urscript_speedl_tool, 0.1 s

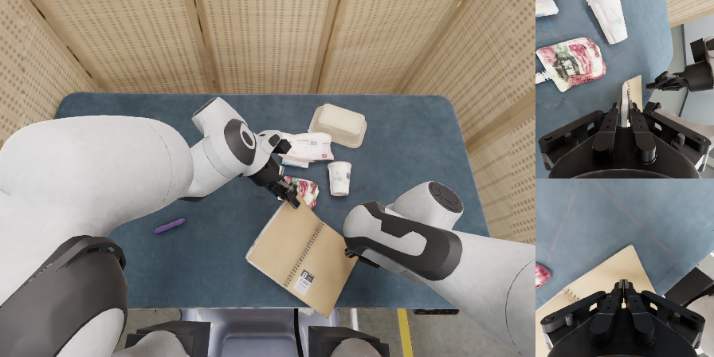R 237 788 116, -26 95 -15, 50 0 -87, 1. L 75 722 236, 60 70 -39, 54 -71 -44, 10. Camera 857, 1 92 38, 100 -2 0

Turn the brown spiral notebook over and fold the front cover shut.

speedl(in_tool([-0.017, -0.011, -0.001, 0.01, -0.09, -0.02]), a=5) # right
rq_move(255) # right
speedl(in_tool([-0.018, 0.067, -0.089, 0.00, -0.09, -0.33]), a=5) # left
rq_move(255) # left
